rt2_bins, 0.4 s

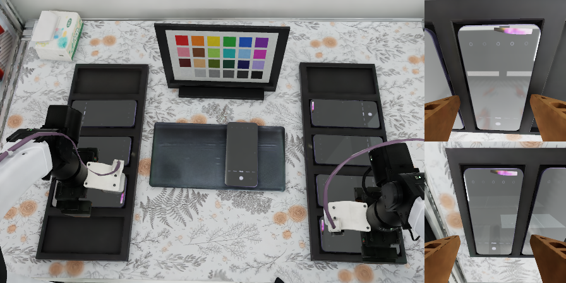R 172 -295 66, -1 0 -100, 100 -2 -1, 88. L 262 297 38, 4 -1 -100, -100 0 -4, 88. Camera -6 -3 863, 42 3 -91, 2 -100 -2

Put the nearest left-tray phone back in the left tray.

0 128 128 128 128 128 128 25 136 107 148 127 123 153 1
